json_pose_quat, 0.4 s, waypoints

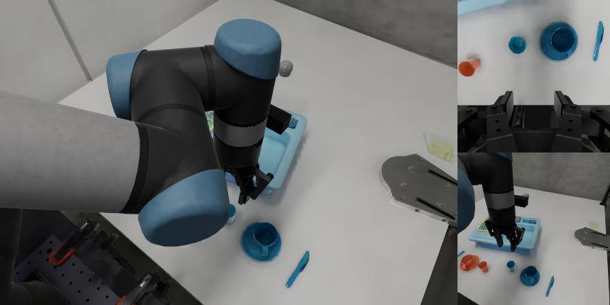R 390 -155 257, -10 0 -99, 0 -100 0, 45. Camera 171 -317 742, 47 36 -81, 61 -79 0
{"arm": {"position": [0.390, -0.155, 0.257], "rotation": [0.000, -0.999, -0.001, 0.052], "gripper": 0.045}}

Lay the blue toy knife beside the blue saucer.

{"arm": {"position": [0.363, -0.091, 0.301], "rotation": [0.001, -1.000, -0.001, 0.001]}}
